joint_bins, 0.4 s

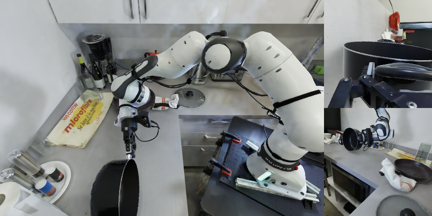R joints -9 56 21 -84 39 90 -43, 507 290 184, -62 73 -28, -12 27 96, 85. Camera 225 505 760, 38 -63 -68, -86 -52 0

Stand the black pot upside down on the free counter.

127 124 129 118 125 137 77 129
